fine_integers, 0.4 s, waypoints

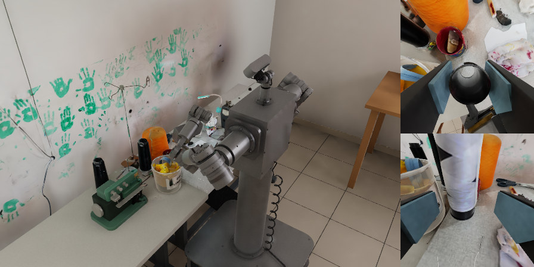R 410 -11 115, 91 23 -34, 25 -97 0, 71. L 441 1 189, 35 -12 -93, -33 -94 0, 38. Camera -546 1206 1314, 49 -67 -56, -81 -59 0
40973,-1119,11489,-24445,-3111,-17066,7112,44141,62,18886,29809,-5079,5786,3807

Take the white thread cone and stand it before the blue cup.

37784,-3183,11428,-23533,-4794,-16461,7150,44131,36,18898,29810,-5078,5785,2538
